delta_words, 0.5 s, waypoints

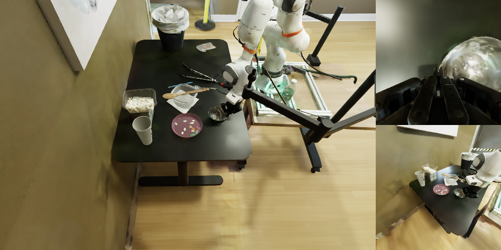R 243 986 817, -19 98 1, -98 -19 1, 3. Camera 1037, 0 80 60, 100 0 0

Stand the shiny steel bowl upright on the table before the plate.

R right 3 down 2 near 3 tipright 1 close 3
